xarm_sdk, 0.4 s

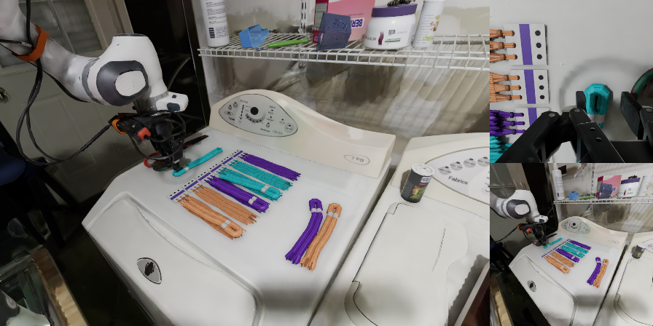R 478 96 50, 1 1 -100, -1 100 1, 41. Camera 194 -488 446, 59 58 -57, 66 -75 -8
arm.set_servo_cartesian([477.6, 96.2, 49.9, 179.7, 0.6, -179.7])
arm.set_gripper_position(400)

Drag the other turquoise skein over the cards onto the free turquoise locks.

arm.set_servo_cartesian([479.8, 95.7, 50.5, 180.0, -0.1, -179.6])
arm.set_gripper_position(402)
